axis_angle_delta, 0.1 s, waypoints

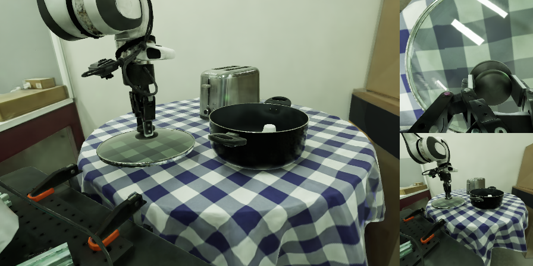R 376 33 83, -7 -2 -100, 43 90 -5, 48. Camera -9 -398 288, 77 52 -37, 55 -84 -5

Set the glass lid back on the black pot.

position: 1.0 -0.5 10.5; rotation: 0.24 -0.94 0.25 3.3; gripper: 0.8
